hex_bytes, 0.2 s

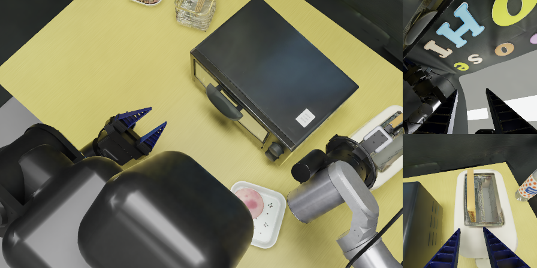R 367 972 233, 56 68 47, 65 0 -76, 39. L -101 925 299, 77 -46 44, -63 -59 50, 48. Camera 1178, 0 96 27, 100 0 0

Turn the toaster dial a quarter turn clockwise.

6C27C27578218287C89C18008008008008008008A0
